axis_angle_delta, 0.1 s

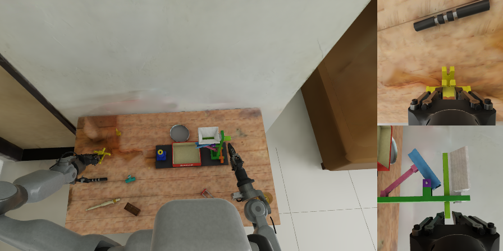R 454 -227 222, 97 25 -1, 1 2 100, 19. L 488 431 60, 52 -22 -82, 24 96 -10, 23. Camera 48 -18 1272, 44 -2 -90, -4 -100 0

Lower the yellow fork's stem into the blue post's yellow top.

right position: 0.0 0.0 0.0; rotation: -0.58 -0.59 0.57 0.1; gripper: 1.9
left position: 0.2 -1.5 0.6; rotation: -0.47 0.60 0.65 4.7; gripper: 0.0
